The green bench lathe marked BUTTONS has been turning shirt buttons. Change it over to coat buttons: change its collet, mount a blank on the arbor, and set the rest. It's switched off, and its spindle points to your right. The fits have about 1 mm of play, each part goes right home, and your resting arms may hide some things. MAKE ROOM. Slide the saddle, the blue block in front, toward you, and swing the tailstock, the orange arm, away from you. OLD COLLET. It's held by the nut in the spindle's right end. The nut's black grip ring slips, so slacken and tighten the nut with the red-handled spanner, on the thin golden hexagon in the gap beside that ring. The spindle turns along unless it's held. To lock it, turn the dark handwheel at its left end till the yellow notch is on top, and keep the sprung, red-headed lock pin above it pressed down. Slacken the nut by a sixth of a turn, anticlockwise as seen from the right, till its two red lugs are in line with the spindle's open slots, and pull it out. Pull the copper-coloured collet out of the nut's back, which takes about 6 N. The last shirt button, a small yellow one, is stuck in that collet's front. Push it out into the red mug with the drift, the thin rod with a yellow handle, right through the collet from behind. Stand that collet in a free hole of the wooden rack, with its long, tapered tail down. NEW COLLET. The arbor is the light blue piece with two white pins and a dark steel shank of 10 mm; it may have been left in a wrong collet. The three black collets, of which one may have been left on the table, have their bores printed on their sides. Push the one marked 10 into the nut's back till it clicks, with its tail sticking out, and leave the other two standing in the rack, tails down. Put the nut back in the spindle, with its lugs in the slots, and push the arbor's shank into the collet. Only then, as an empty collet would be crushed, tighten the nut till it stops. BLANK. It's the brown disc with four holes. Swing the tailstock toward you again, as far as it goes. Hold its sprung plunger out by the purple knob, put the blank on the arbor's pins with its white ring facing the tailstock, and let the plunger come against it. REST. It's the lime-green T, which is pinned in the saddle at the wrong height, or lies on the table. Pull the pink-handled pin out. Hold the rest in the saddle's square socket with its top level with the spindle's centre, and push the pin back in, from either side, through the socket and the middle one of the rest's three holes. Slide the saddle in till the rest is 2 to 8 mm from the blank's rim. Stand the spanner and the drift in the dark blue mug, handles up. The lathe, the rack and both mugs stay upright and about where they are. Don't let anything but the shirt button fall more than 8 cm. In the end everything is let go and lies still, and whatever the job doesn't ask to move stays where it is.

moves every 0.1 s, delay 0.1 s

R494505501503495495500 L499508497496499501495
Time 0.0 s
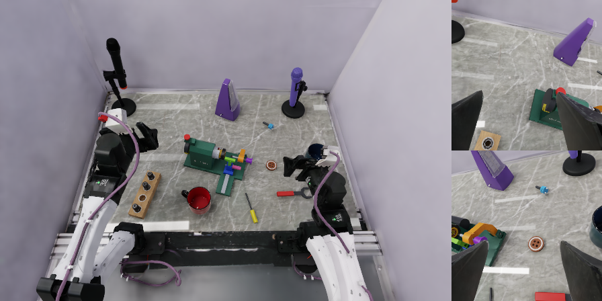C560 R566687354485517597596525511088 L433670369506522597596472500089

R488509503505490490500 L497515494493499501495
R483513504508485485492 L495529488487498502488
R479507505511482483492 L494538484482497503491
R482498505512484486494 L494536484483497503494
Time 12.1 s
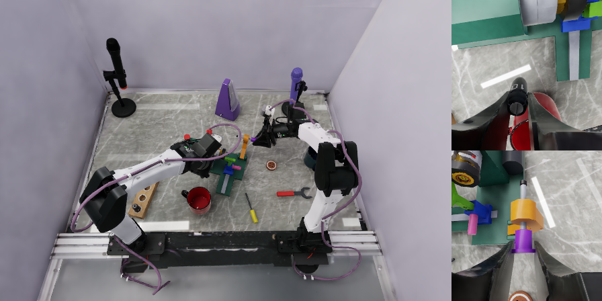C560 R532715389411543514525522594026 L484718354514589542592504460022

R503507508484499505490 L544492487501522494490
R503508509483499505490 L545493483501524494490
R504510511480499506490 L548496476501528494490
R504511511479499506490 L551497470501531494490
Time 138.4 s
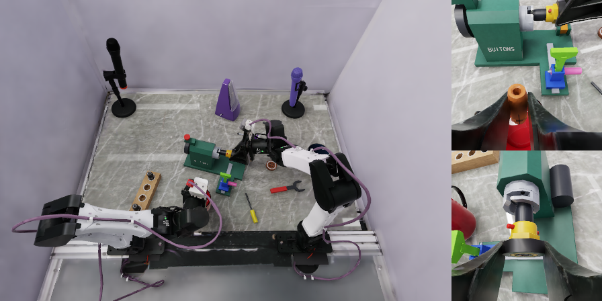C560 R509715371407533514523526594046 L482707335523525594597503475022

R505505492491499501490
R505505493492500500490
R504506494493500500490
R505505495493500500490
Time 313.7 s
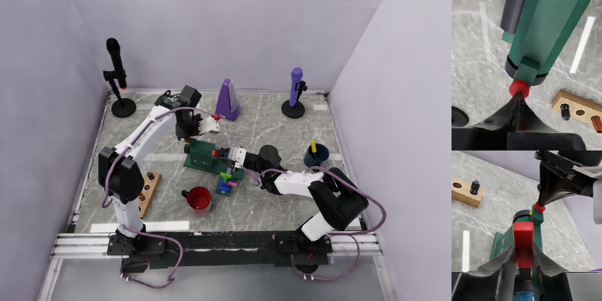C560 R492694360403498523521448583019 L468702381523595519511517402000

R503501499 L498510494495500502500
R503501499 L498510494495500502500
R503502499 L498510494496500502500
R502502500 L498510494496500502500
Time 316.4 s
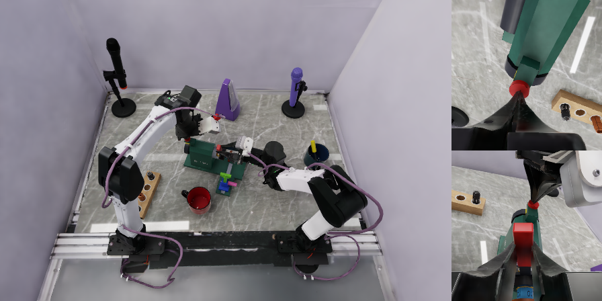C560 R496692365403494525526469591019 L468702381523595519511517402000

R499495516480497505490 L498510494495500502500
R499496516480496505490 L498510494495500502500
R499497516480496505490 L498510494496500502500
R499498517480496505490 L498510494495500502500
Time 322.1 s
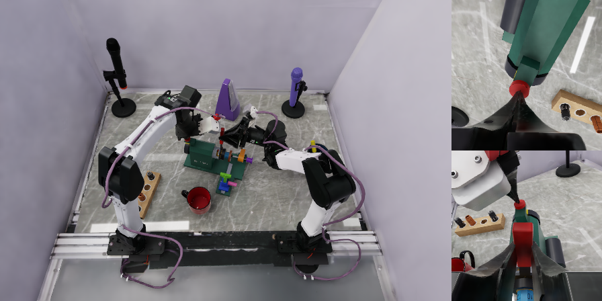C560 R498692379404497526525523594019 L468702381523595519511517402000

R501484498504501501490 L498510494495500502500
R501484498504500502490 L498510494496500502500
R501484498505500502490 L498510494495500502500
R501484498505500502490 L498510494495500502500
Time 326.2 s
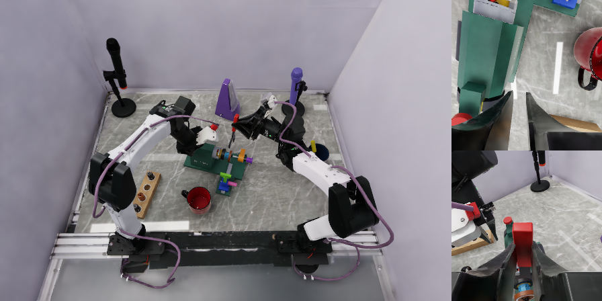C560 R511673380412496548546521586019 L475707366547588499501498400020

R536515504493522495490 L538487485504511475507
R538516505493524495490 L542486485504511473506
R532519503493519495490 L536485488505510476505
R537519504493521495490 L538486484504511475500
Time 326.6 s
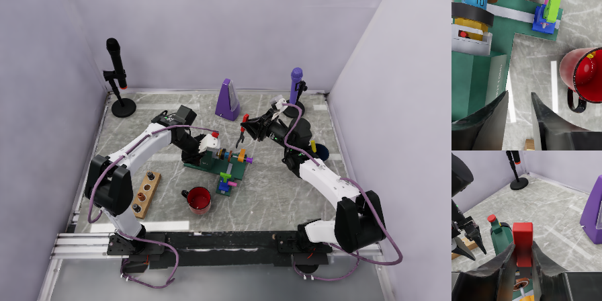C560 R519673381423500563562524575019 L483712359560579491494493400029

R540519505493523494490 L542485484504511472500
R533520503493519495490 L535483488504509476500
R536519502493521495490 L538484485503510474500
R539519502493523495490 L541483485503510471500
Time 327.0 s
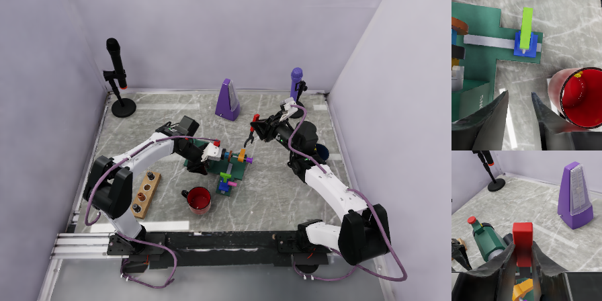C560 R528674382435504576574525562019 L490716352571569483485492401029

R547522502491527494490 L534483487503508475500
R551521502491529494490 L526479493504506481500
R553521503491530494490 L520470504506504485500
R553523502490531494490 L515471505506503488500
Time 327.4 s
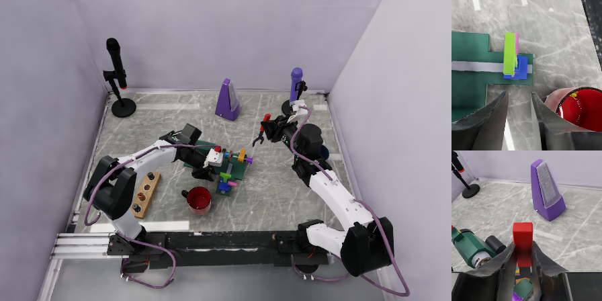C560 R539675383453509588587525543019 L496718348578558478479491403029

R553525502489531494490 L512473503505502490500
R554524501489531494490 L511474503505502491500
R554520500490531494490 L509476503505502492500
R555515500491531495490 L507482503504502494500
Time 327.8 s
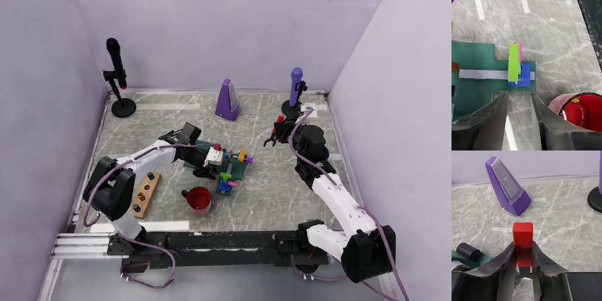C560 R552679384479518596596522517019 L498715348581554478478494403029

R554510500493531495490 L505489503503501497500
R554504500495531496490 L503495503
R553502500495531496490 L501499502
R553503500495531496490
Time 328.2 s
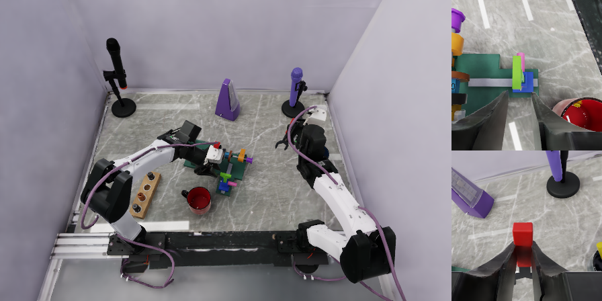C560 R566682385506525597598518489019 L500711349583551478476498403029

R553507500493531495490
R553509499493531495490
R553509498493531495490 L499502500
R553508497493531495490 L499502500
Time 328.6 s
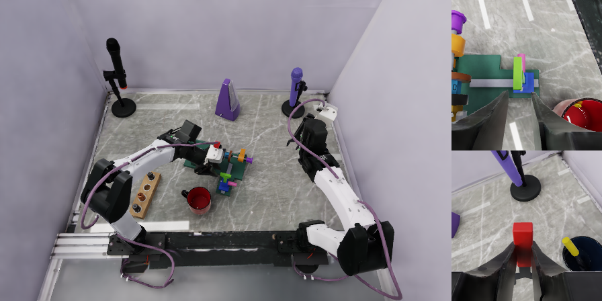C560 R579683386532529590592513463019 L500711349583551479476499403029

R552507496493531495490 L499502500
R551506495493531495490 L499502500
R550506494494530495490 L499502500
R546507493494528495490
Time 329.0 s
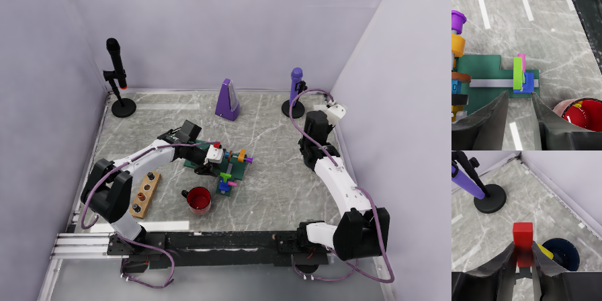C560 R592684387555532577579508440019 L500711349583551479476499403029

R538506491494524496490
R531508491495520496490
R525509491496516497490
R522511491496514497490 L499502501
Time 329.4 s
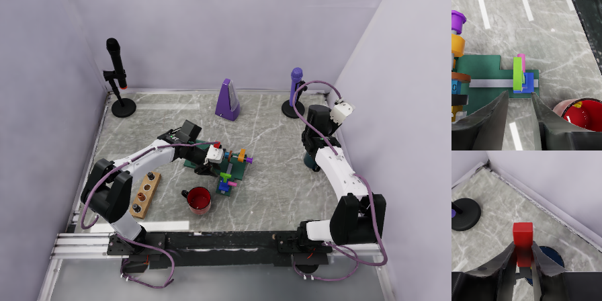C560 R601686388570533563566504425019 L500711349583551479476499403029

R519511491496512497490 L499501501
R517509492496511497490
R516507492496510497490
R516506493497510497490
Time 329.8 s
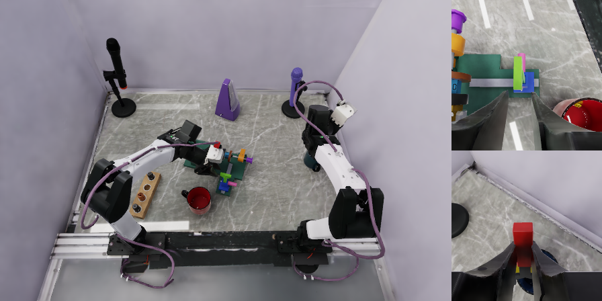C560 R605689387575534557560502420019 L500711349583551479476499403029

R515506493496510497490
R513505492497509497490
R511503492497508497490
R509502491497506497490
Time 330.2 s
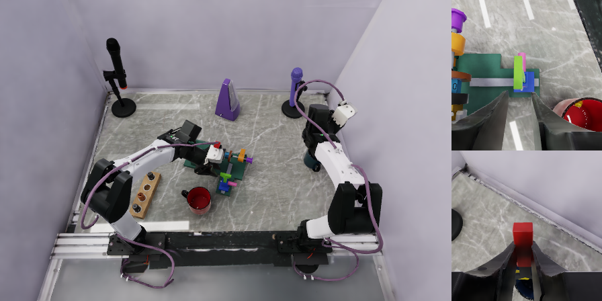C560 R607690388578534553556501417019 L500711349583551479476499403029

R509502492497506497490
R508502492497505497490
R508502492497505497490
R506502493497504498490
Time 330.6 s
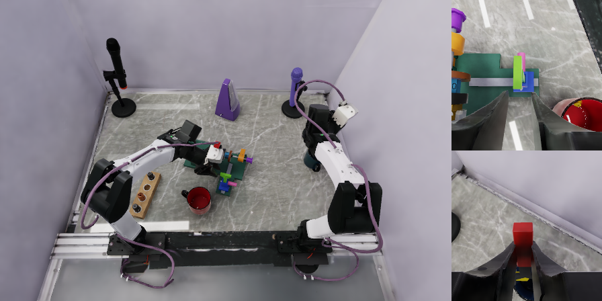C560 R608690387579533552555500416019 L500711349583552479476498403029

R504502495497503499490
R502502497
hold
hold
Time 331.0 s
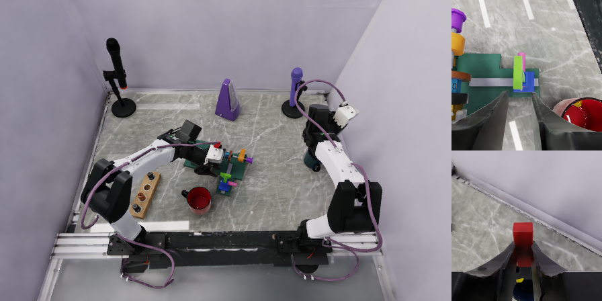C560 R609691386581533548552497415019 L500711349583552479476498403029

hold
hold
hold
R504500504503499496490 L505503499
R509502506506499491490 L511505499500500499500
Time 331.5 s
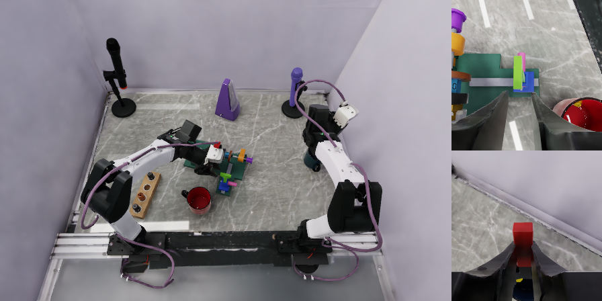C560 R609691386581533548552497414019 L500711349583552479476498403029

R508509506507499490490 L515508498
R505520502504499491490 L518511498
R500522501504499493490 L518516498
R498521501504499494490 L517519498
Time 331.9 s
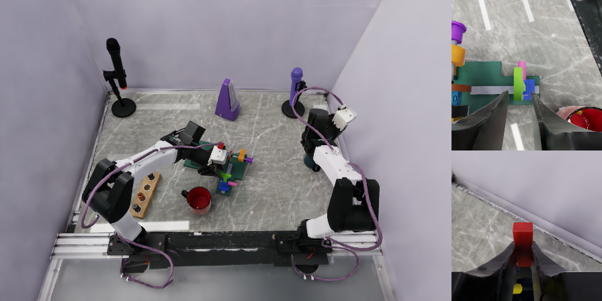C560 R612694386583526549551497414019 L504711348584550478475500403029

R497522500504499495490 L511518498
R495523499503499495490 L505517498
R493524499503498496490 L500515498
R492525499502498497490 L499514498
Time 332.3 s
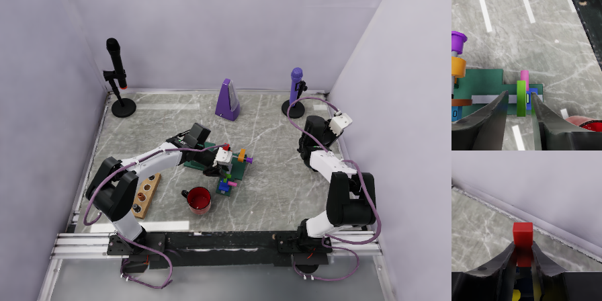C560 R612702386585520549550497414019 L508712348584550479476501403029

R493523499502498498490 L498514497
R493521498502498498490 L498514497
R493518497502498498490 L498513497
R493513497 L499508498
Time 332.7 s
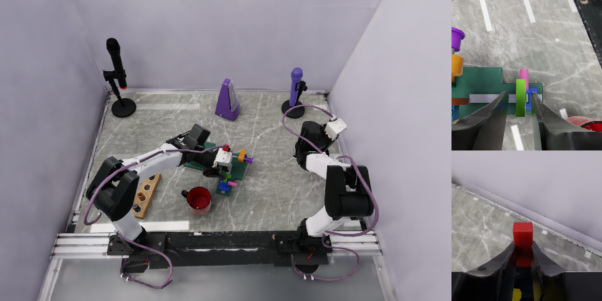C560 R612707386585519549550498413019 L507714348584551479476499403029

R494511497 L500503499
R494511497
R494515496
R493517496498497499490
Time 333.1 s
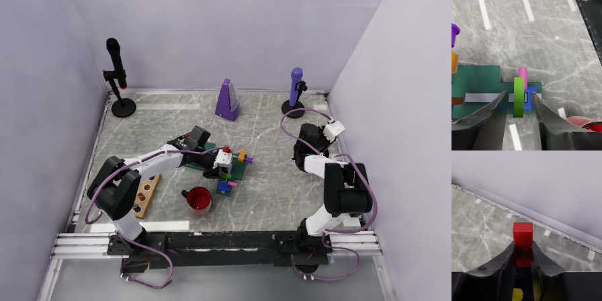C560 R611709386586517549549500413019 L507716348583551479476499403029

R493517496498497499490
R493513496499497499490
R494510496499497499490
R495508496499497499490
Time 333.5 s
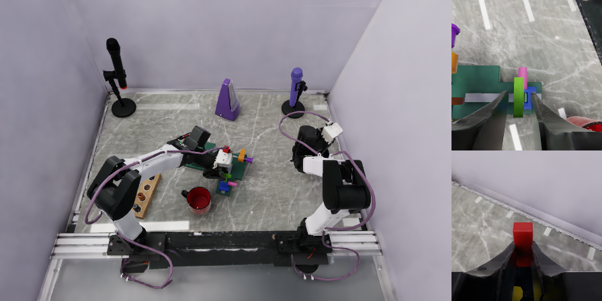C560 R611711386586517549549499413019 L507716348583551479476499403029

R495507496498497499490
R495507496498497499490
R495508496498497499490
R495507497498497499490
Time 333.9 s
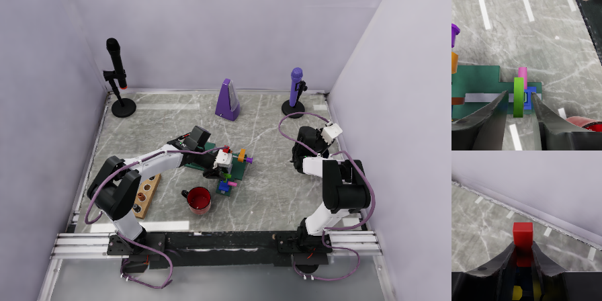C560 R611712386586517549550499413019 L507716348583551479476499403029

R496504499
R497503500
R498503500
R499503500
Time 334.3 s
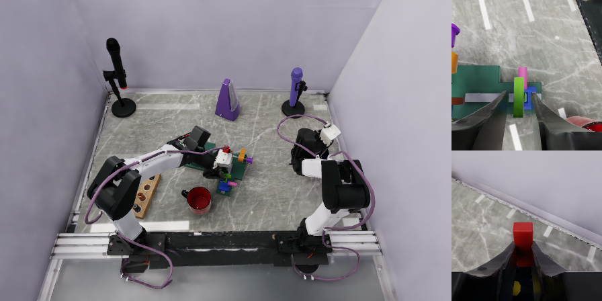C560 R610713385585516550551498414019 L507716348583551479476499403029

R499503500
R499502500
R500503500
R499503500
R499502500
R500503500
R500502500
R500502500
R500502500
R500502500
R500502500
R500502500
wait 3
R499502500
R499502501
R499502501500500501523
R499502501500500501523
R499502501500500500521
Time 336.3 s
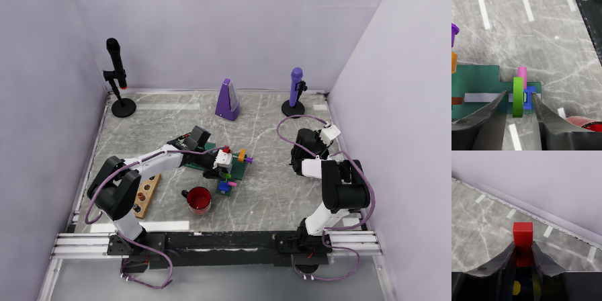C560 R609713385584517551552497415029 L507716347583551479476498403029

R500495501
R500492501504501500500
R500492501504501500500
R500493501504501500500
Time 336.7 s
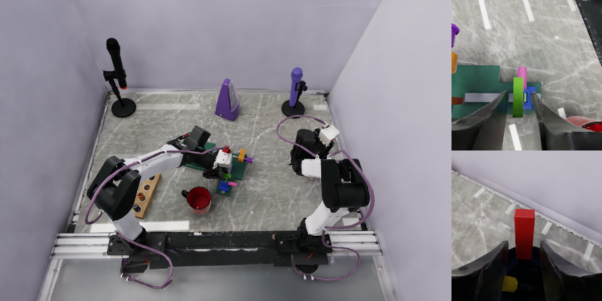C560 R609715385584518551553495415040 L507716347583551479476499403029

R495489498504501500500
R490485495504501500500
R480478489503501500500
R474472482
R472477478500496497500
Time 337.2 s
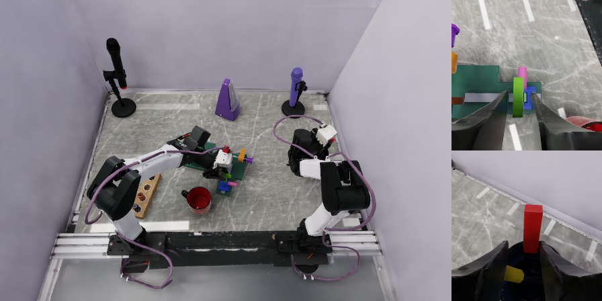C560 R604712385583518553554497416040 L507716347583551479476499403029

R474485476498492494500
R475498475494487490500
R475505476492484487500
R473501481493482487500
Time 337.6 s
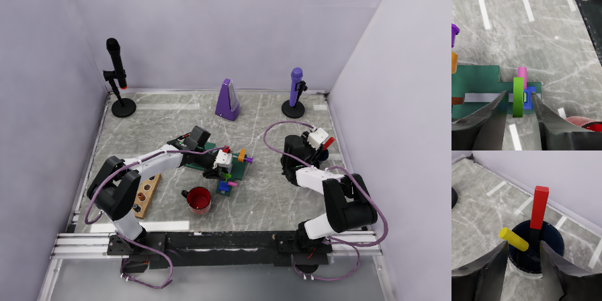C560 R594710378576516563564493424040 L507716347583551479476499403029

R471495485496480488500
R469493488497478489500
R468494488497477489500
R467496488496476488500
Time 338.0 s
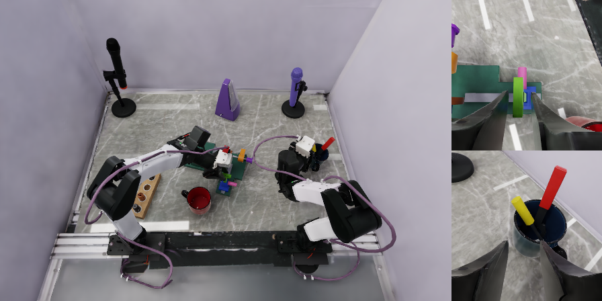C560 R584712373563513576577479440040 L507716347583551479476499403029

R467497487496476488500
R466498487496476488500
R466498487496476488500
R466499487495476488500
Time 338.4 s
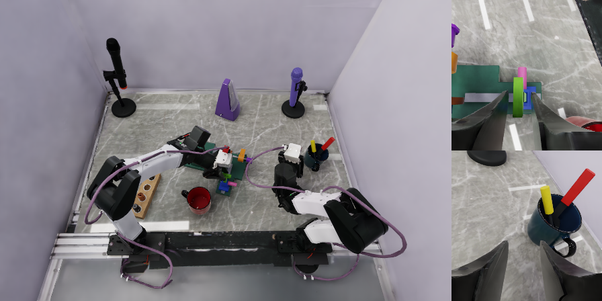C560 R574714368544513589586467462040 L507716347583551479476499403029

R467501486495476488500
R467503485494477488500
R468507484492477486500
R468510483491476485500
